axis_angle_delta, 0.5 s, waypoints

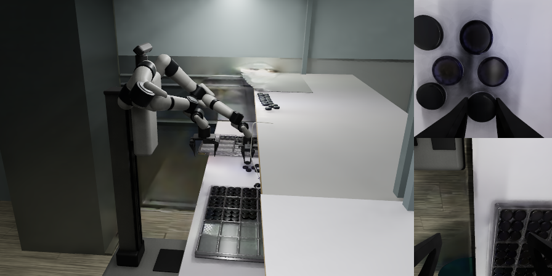R 315 -181 168, 3 0 -100, 100 1 3, 89. L 520 74 27, 0 -19 -98, -100 -1 0, 28. Camera 482 -1756 826, -9 93 -34, 100 10 0

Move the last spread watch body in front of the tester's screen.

left position: 0.8 -0.2 -1.3; rotation: -0.63 -0.36 -0.68 0.8; gripper: 1.0
